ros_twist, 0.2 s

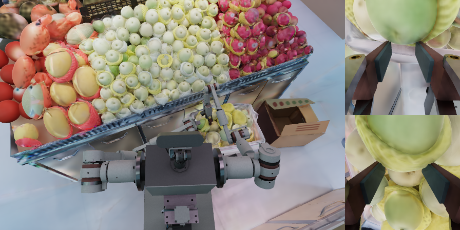R 464 -246 812, -29 -15 -95, 92 24 -32, 53. L 435 -151 790, 26 -30 -92, -95 -27 -18, 34. Camera -199 24 2222, 46 0 -89, -3 -100 -2

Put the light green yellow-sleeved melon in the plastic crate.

right_twist: {linear: {x: 0.001, y: -0.001, z: -0.013}, angular: {x: 0.00, y: 0.00, z: 0.00}}
right_gripper: {position: 0.052}
left_twist: {linear: {x: 0.000, y: -0.001, z: -0.013}, angular: {x: 0.00, y: 0.00, z: 0.00}}
left_gripper: {position: 0.034}
